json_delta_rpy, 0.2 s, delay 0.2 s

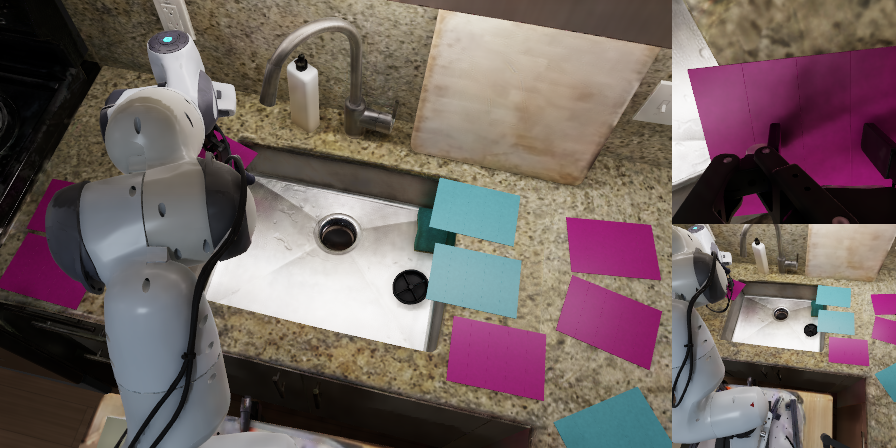R 652 198 9, 0 1 -100, 52 85 1, 60. Camera -3 -165 1023, 46 5 -89, 12 -99 0

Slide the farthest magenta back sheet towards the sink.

{"arm": {"position": {"x": 10.1, "y": 3.9, "z": 25.9}, "rotation": {"roll": -0.3, "pitch": -0.1, "yaw": 0.8}, "grip": 0.74}}
